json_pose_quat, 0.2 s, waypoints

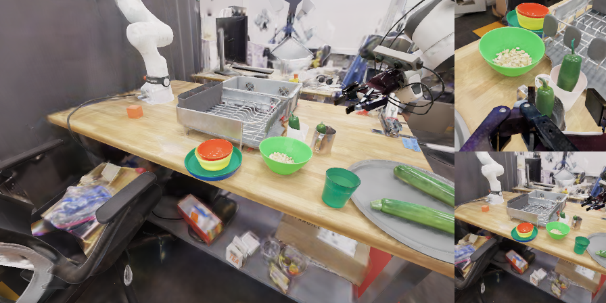R 652 -136 169, 27 84 -47, 96 -26 8, 58. Camera 263 485 390, 75 -38 -54, -45 -89 1
{"arm": {"position": [0.652, -0.136, 0.169], "rotation": [0.282, -0.669, -0.538, -0.428], "gripper": 0.058}}

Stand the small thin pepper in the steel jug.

{"arm": {"position": [0.636, -0.127, 0.185], "rotation": [0.296, -0.673, -0.534, -0.418]}}
